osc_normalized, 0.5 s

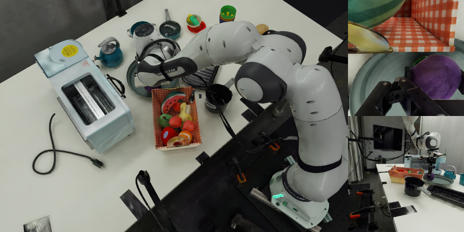R 681 119 46, -1 0 -100, 59 81 -1, 62. Camera 113 469 1059, 35 -29 -89, -65 -76 -1

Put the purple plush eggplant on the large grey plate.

[-0.002, 0.002, 0.002, 0.000, 0.000, 0.000, 0.49]
